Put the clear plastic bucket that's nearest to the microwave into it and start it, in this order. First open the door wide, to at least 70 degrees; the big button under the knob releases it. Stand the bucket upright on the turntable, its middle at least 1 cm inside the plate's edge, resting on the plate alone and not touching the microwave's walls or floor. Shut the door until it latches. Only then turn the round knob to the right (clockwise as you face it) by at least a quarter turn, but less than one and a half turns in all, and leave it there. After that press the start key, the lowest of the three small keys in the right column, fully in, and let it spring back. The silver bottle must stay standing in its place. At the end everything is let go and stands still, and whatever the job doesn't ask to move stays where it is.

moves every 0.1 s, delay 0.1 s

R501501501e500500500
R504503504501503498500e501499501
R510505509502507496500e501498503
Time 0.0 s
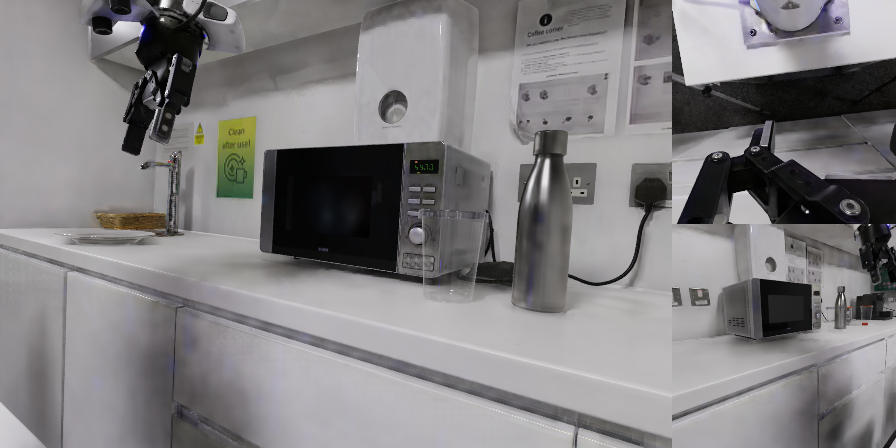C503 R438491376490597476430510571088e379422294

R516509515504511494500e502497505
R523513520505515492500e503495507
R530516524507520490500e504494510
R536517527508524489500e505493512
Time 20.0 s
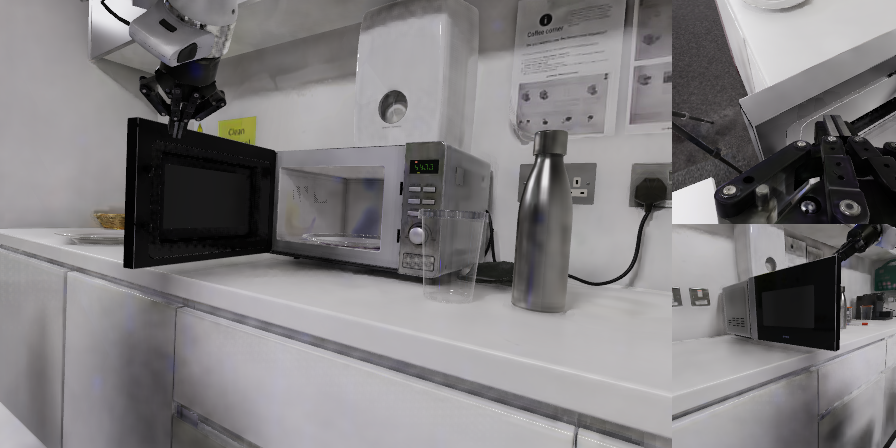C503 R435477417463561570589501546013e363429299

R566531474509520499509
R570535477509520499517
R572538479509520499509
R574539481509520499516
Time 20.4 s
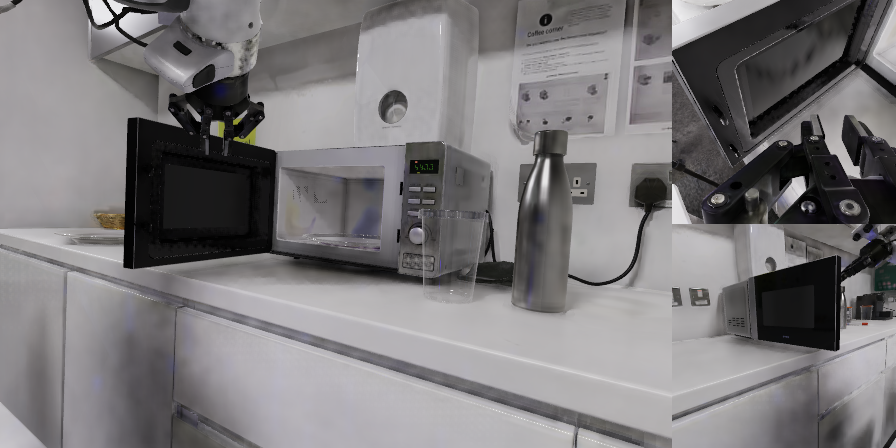C503 R453484411479556580596498527027e363428302

R576541482508520499509
R577542483508520500516e553464529
R577543483507520500509e563463531
R578544483506520500517
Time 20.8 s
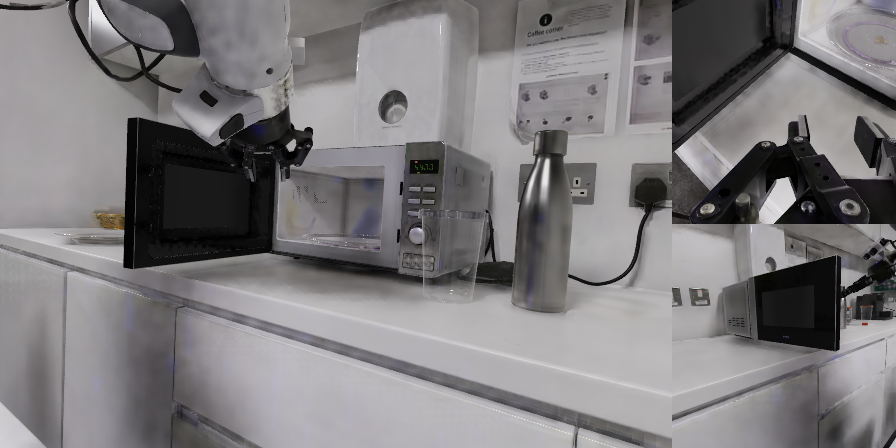C503 R476494405499547588600496503046e372421308

R580544484506519500510
R582543485506519500517
R585545484505519500508
R586547484505520500516
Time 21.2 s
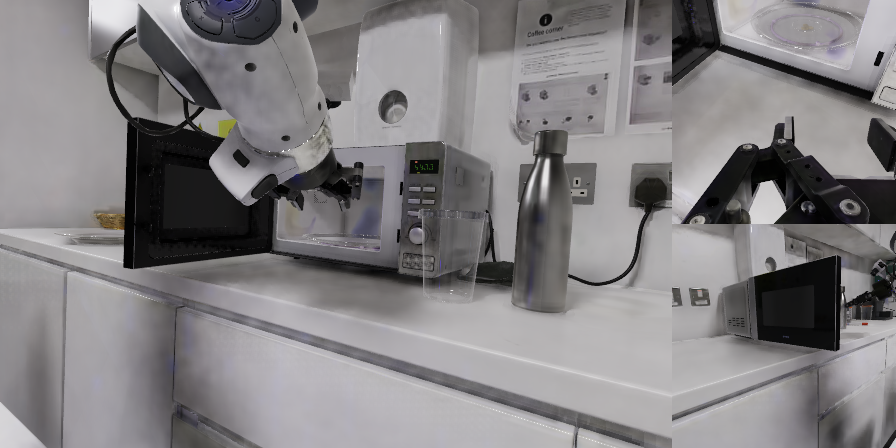C503 R500505398522537590597498477069e393412317

R586548484504520500509
R581547485504519500517
R576545487503517499509
R560537491502512499508
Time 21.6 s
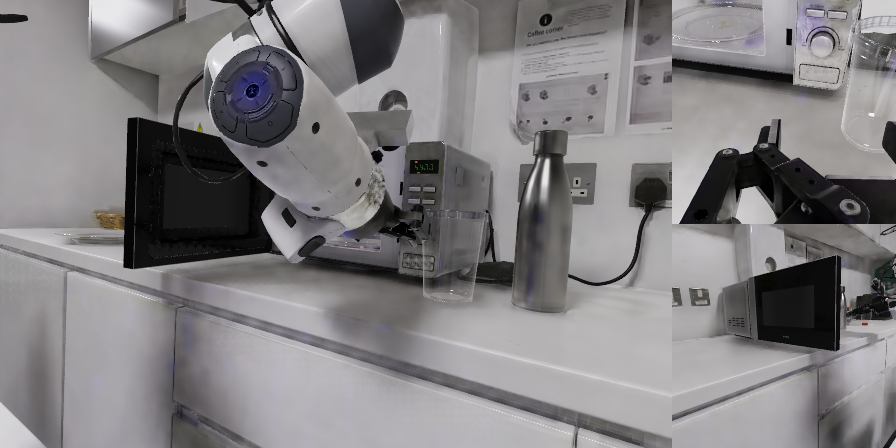C503 R521514393540532586590501457084e412410325

R545530494501508499500
R527519498500504499500
R514511500
R506505501
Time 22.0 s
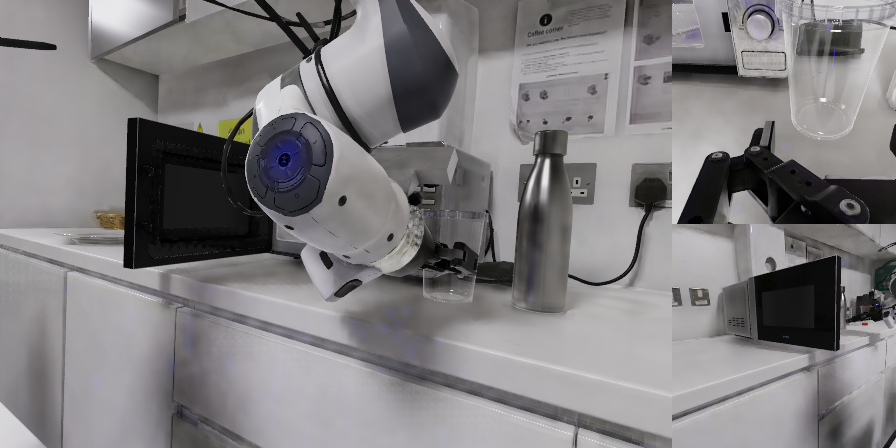C503 R534522390549531582585503448088e427412330

R502502502
R500501502499498498500
R499502502499498498500
R499503501
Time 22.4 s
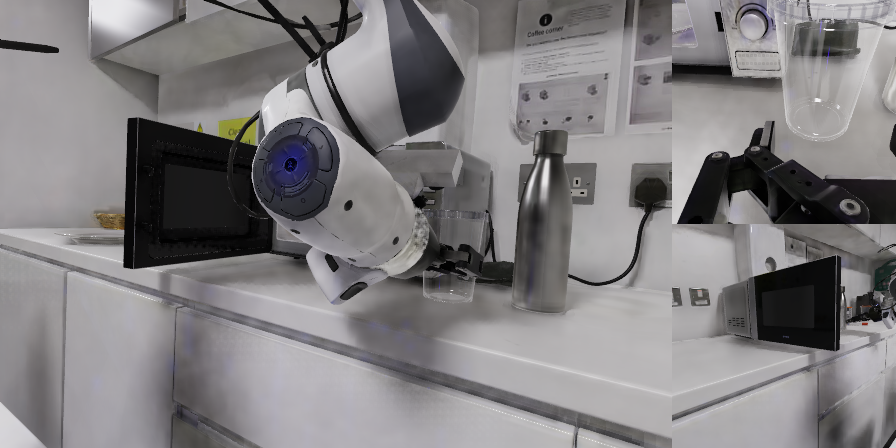C503 R535522390549530581585502448088e428412331

R498503501
R498503502
R498502503
R498501503
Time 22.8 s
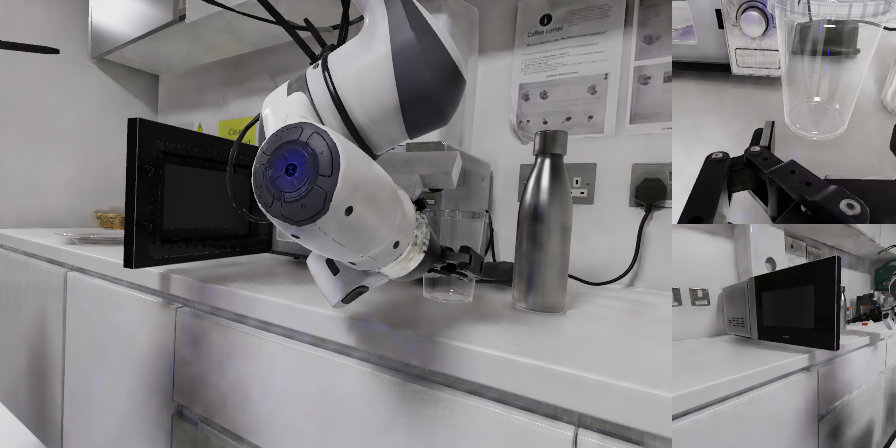C503 R535523390549530582586501448088e429412331

hold
hold
hold
hold
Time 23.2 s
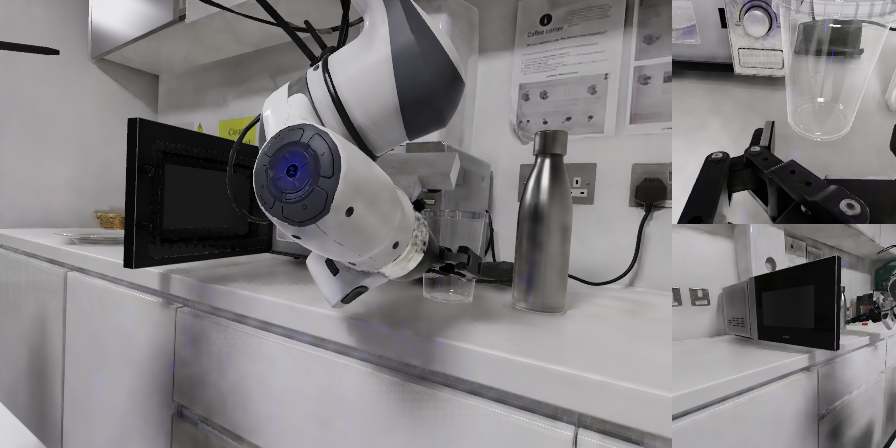C503 R535523391549530582586501449088e429412331

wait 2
R502502502
R505504504
R510508510
R514512514
R516512518
R516510520
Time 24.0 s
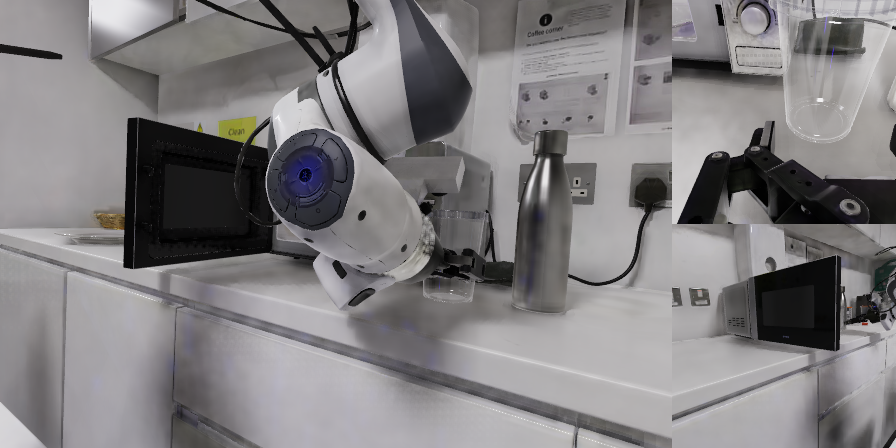C503 R537525393547531582587500450088e432413333

R516506521
R515504521
R515502520
R515502519
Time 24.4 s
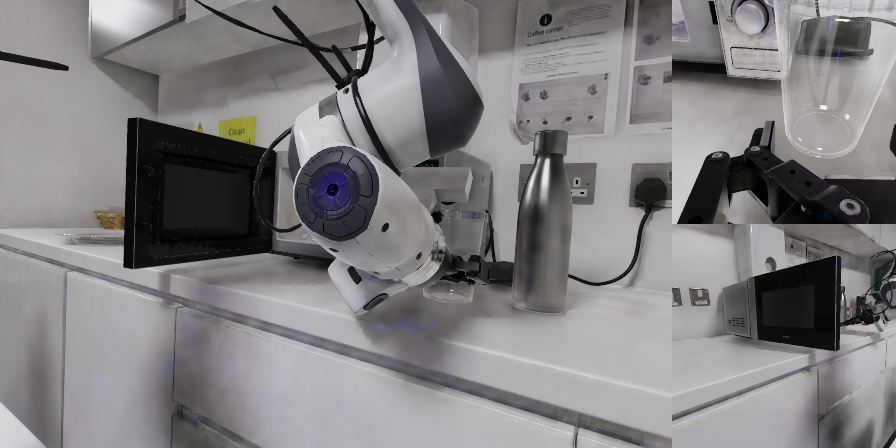C503 R540526398546531583587500451088e436415336

R515502518
R514502517500503500500
R511502513500503501500
R510503511500503501500
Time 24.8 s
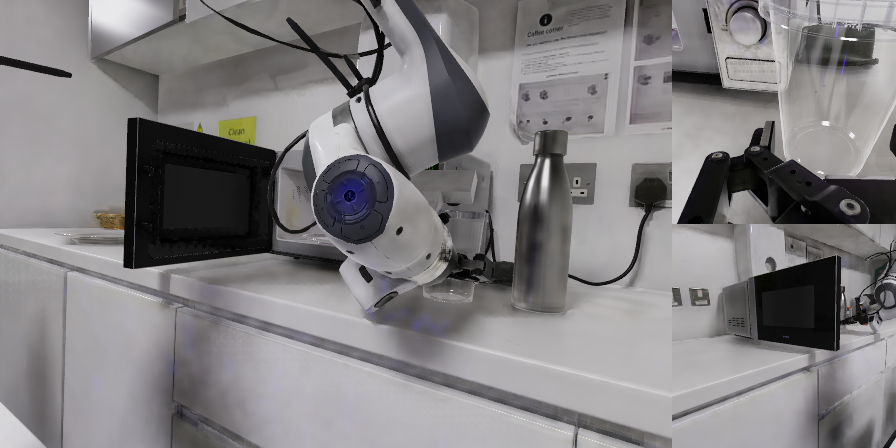C503 R544526404546530584588500452088e439416338

R509502509500504501500
R509502509500504501500
R509502510499504501500
R508502510499503501500
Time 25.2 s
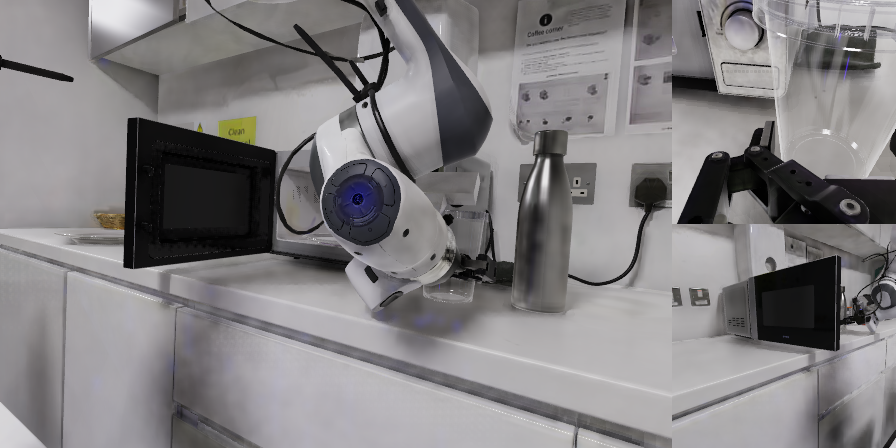C503 R545526406546530583587500451088e440417340

R508502510500503501500
R507502507500503501500
R506502504500504502500
R504502502500504502500
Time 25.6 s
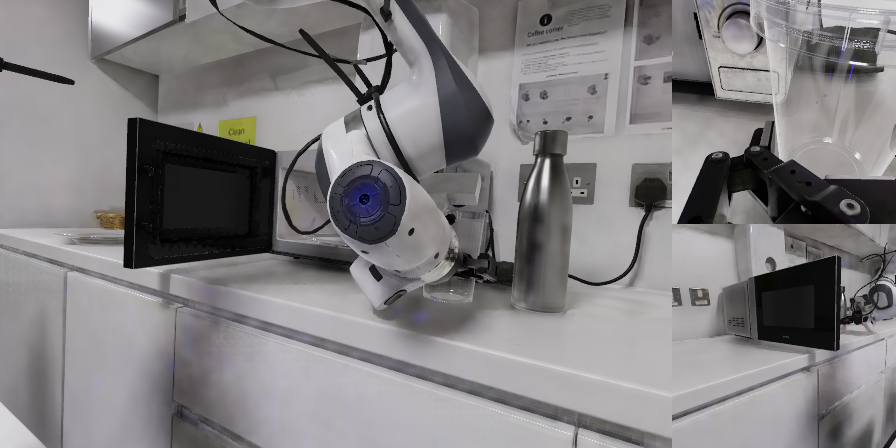C503 R547527408546530584588500452088e441418341

R503501502500504502500
R503500502500503502500
R503500502500503502500
R502500502500503501500
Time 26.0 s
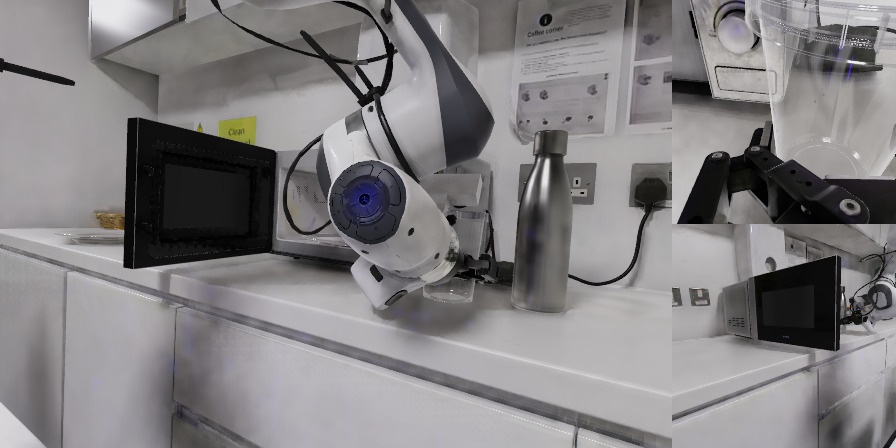C503 R547527408547530583587500451088e441418341

hold
hold
hold
hold
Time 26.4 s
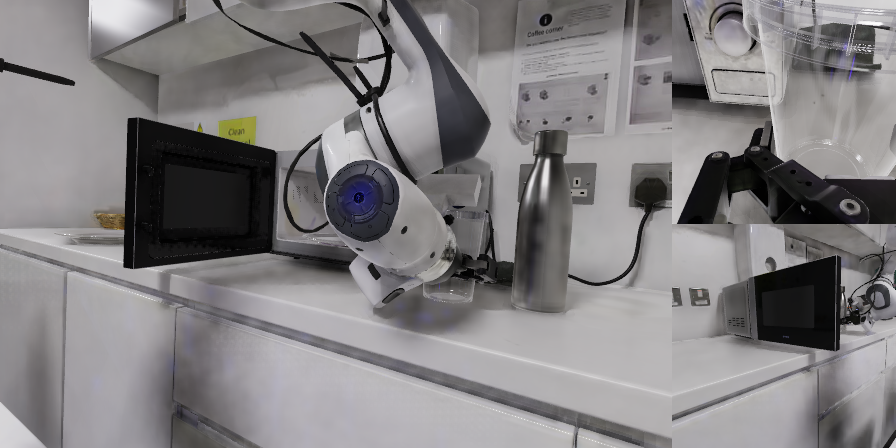C503 R547527409548531582586501449088e441418341

hold
R500499499500500500460
R500499499500500500460
R500499499500500500460
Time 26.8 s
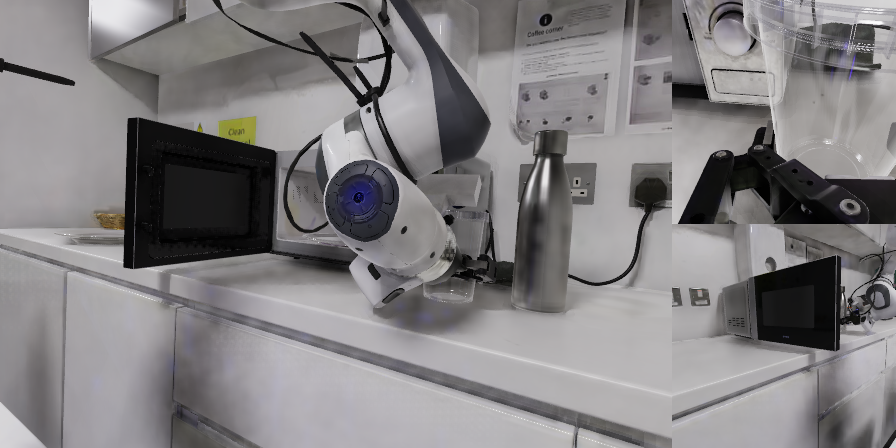C503 R547527409549531582586501449083e441418341

R500499499500500500460
R500499499500500500460
R500499499500500500460
hold
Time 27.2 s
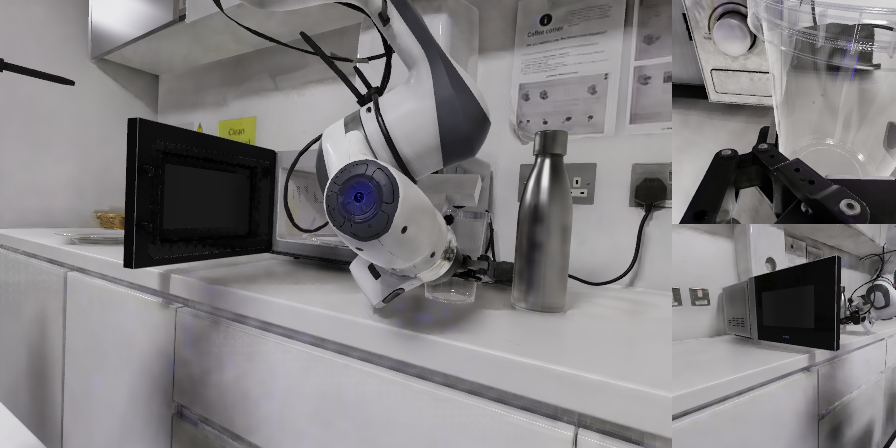C503 R547527409549531582586501449081e441418341

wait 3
R499495500
R499491500
R494482494
R489474487
R475471480
R460472474500497500490
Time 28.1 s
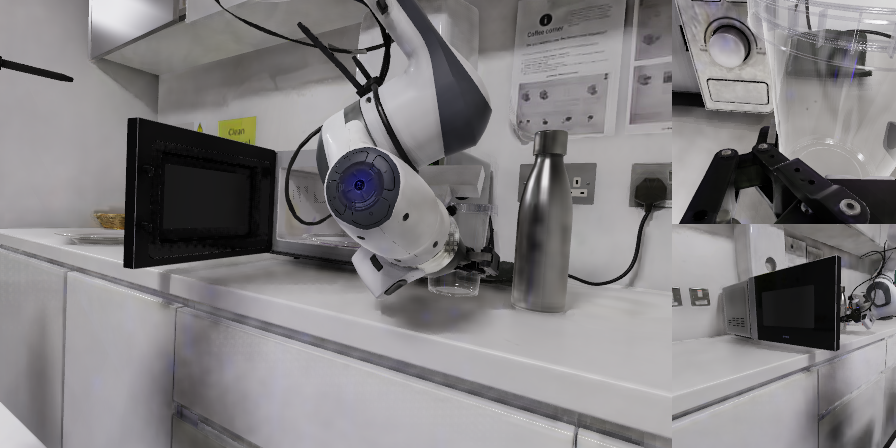C503 R548522407550531581585500448081e437416339

R444477486501495500490
R433481501501494501490
R425484523501492501490
R421487540500491500490
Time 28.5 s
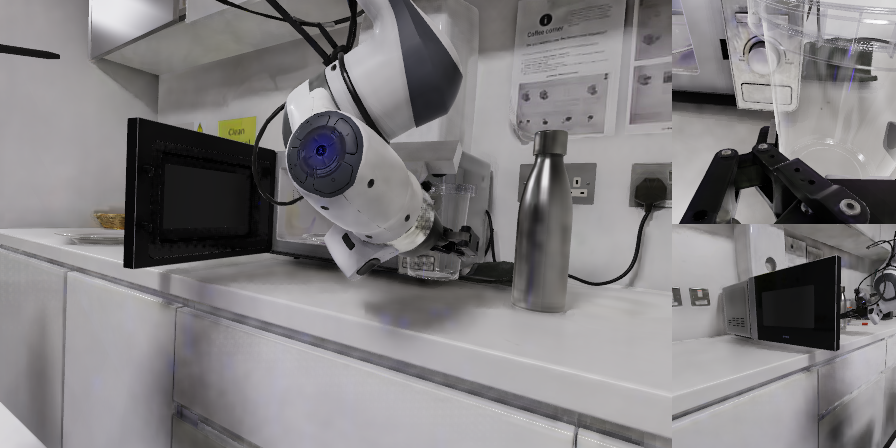C503 R537517404548530582586501450081e428412334

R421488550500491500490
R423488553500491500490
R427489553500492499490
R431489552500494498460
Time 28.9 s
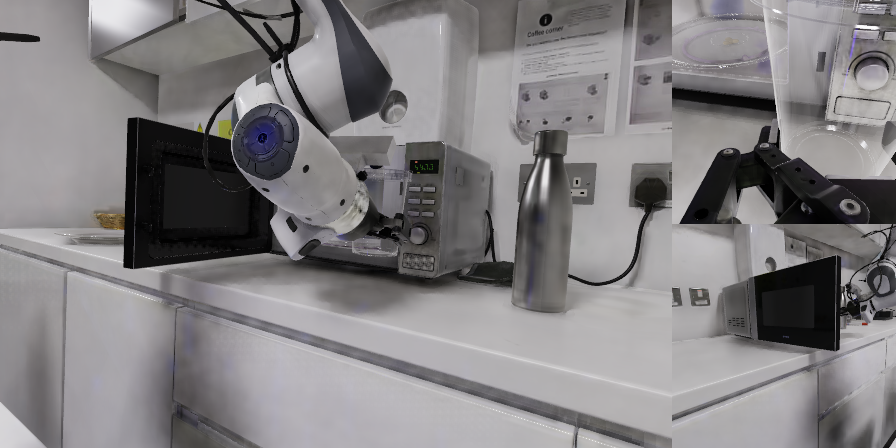C503 R513514423538531587591502459070e416410332

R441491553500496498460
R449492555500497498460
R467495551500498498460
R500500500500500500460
